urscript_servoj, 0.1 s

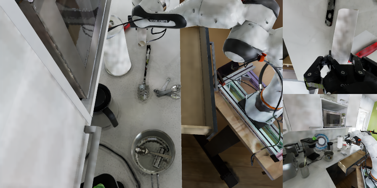R joints -35 42 -35 -81 17 122 45, 664 338 56, 15 -8 -99, 43 90 -1, 55. Camera -79 734 948, 39 -20 -90, -48 -88 -1
servoj([-0.6088, 0.7251, -0.6074, -1.4176, 0.3046, 2.1302, 0.7920])
rq_move(95)

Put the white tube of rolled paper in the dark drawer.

servoj([-0.5969, 0.6697, -0.6188, -1.5149, 0.2941, 2.1773, 0.7582])
rq_move(98)
